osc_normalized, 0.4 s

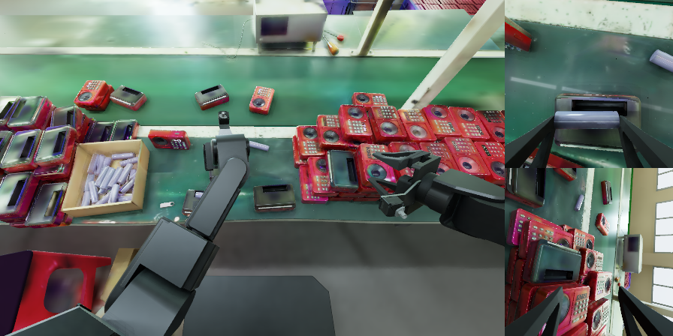R 453 -237 198, 72 48 -50, 52 10 85, 57. L 558 103 69, 41 20 -89, 18 -98 -14, 65. Base. Camera 218 24 605, 50 0 -86, 0 -100 0

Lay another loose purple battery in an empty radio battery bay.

[0.000, 0.000, 0.000, 0.000, 0.000, 0.000, -0.16, 0.037, -0.009, -0.017, 0.004, -0.023, -0.011, 0.53, 0.000, 0.000, 0.000]
